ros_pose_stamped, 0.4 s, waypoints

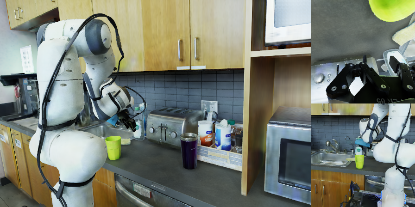R 522 300 145, 53 9 -84, 8 98 16, 55. Camera -253 -549 488, 75 63 -17, 64 -77 -5
pose: {position: {x: 0.5223, y: 0.2997, z: 0.1449}, orientation: {x: 0.061, y: 0.959, z: 0.064, w: 0.271}}
gripper: {position: 0.0545}

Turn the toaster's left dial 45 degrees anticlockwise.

pose: {position: {x: 0.6114, y: 0.2555, z: 0.1284}, orientation: {x: 0.088, y: 0.938, z: 0.161, w: 0.295}}
gripper: {position: 0.0541}
